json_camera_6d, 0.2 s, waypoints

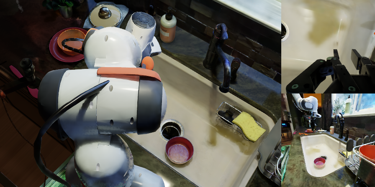R -53 -65 1201, -18 41 89, -89 -45 3, 30. Camera 1098, 0 -50 -87
{"arm": {"position": [-0.053, -0.065, 1.201], "rotation": [-0.416, 0.791, -0.449, -0.892, -0.451, 0.033], "gripper": 0.030}}

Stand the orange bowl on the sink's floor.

{"arm": {"position": [-0.110, -0.131, 1.215], "rotation": [-0.425, 0.776, -0.465, -0.889, -0.456, 0.052], "gripper": 0.030}}
